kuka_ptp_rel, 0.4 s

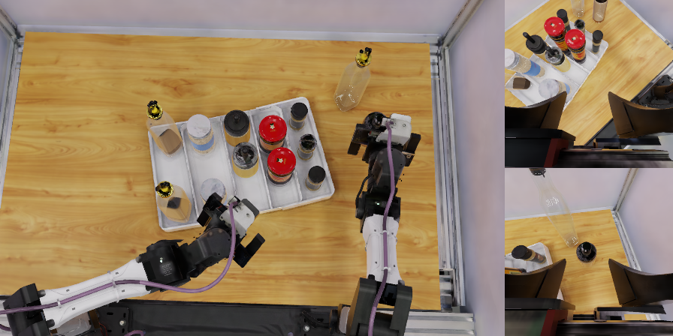R joints -8 86 48 18 0 1, 445 -376 162, 92 -15 -35, -16 -99 0, 90. L joints -66 85 69 -20 -20 -14, 216 -60 209, 62 -56 -56, -67 -74 0, 89. Camera 17 -92 1465, 25 1 -97, 3 -100 0

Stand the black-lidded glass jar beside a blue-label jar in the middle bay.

R: GRIP(90.4)
L: PTP_REL {A1 -1.99, A2 -24.42, A3 -12.73, A4 -11.19, A5 11.46, A6 7.23}
L: GRIP(90.4)
